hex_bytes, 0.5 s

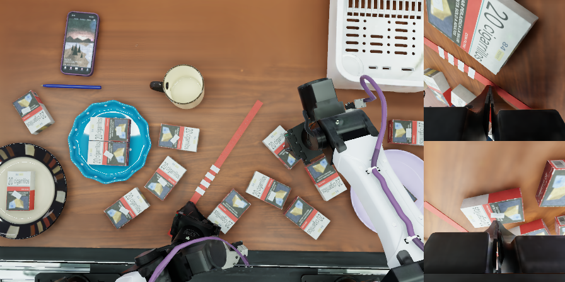R 161 794 48, 0 100 4, 47 3 -88, 0. L -66 828 -94, 29 85 44, -24 51 -83, 0. Camera 844, -2 100 8, 100 2 0

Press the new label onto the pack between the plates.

7E78368947957E4812FFF800800800800800800FFF
